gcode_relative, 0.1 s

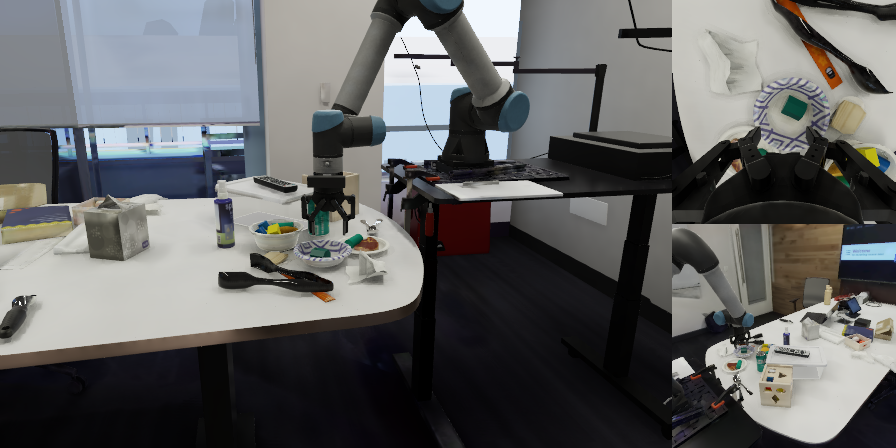R 507 313 83, 0 0 -100, 97 -22 0, 71. Camera 712 1554 478, -17 -94 -29, -98 18 -1

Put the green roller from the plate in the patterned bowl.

G91 G1 X-11.3 Y-11.1 Z0.0 A-0.1 B-0.2 C7.6 S70.8
